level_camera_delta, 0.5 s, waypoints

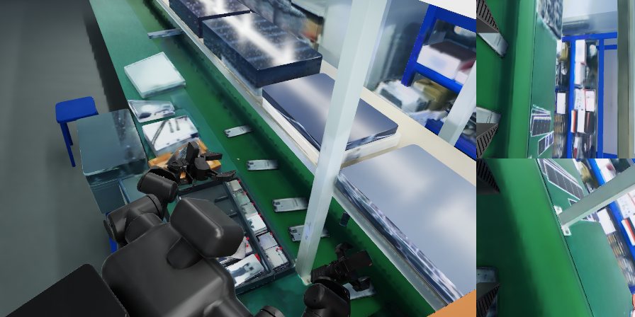R 447 1072 646, 67 53 53, 36 39 -85, 108. L -26 895 986, 83 26 49, 51 0 -86, 108. Camera 1145, 0 66 75, 100 0 0

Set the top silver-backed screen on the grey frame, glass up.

R489455533554512539500
